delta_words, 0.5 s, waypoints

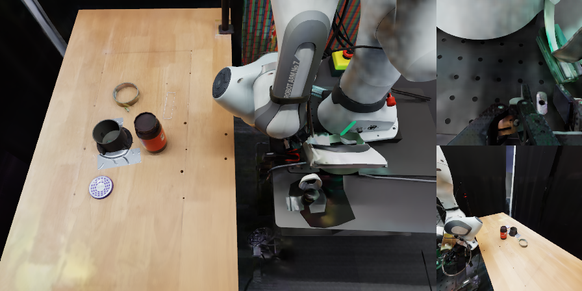R 230 725 374, 69 73 -1, 1 -3 -100, 31. Camera 747, -1 90 44, 100 1 0

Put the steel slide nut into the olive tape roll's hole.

R down 9 near 1 tipaway 1 tipright 1 close 1
